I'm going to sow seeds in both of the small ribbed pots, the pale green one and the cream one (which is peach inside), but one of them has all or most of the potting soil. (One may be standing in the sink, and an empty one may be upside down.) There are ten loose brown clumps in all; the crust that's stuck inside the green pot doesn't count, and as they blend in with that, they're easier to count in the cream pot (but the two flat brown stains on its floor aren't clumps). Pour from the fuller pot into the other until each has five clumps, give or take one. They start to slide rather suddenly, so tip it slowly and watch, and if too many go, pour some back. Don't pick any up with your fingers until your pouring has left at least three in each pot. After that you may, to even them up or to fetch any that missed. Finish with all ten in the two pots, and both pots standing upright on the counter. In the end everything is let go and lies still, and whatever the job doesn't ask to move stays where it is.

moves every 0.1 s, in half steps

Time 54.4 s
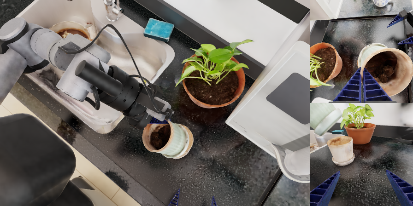C571 R531718256521519596598499479102e509641160 L508684300565573478453517413006e415657347

L438530502504488554495
L438538502501488554495
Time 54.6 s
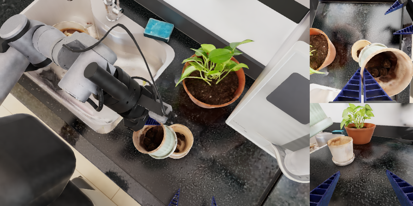C571 R531718256521519596598499479102e509641160 L502687300551584481454508411006e419652345

L441550504503488549495
L444560504503490547495
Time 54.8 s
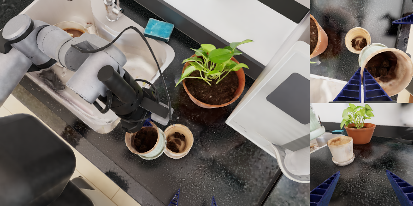C571 R531718256521519596598499479102e509641160 L496692300537591483457501410006e422650343

L452574504502492538495
L462582505502492530495
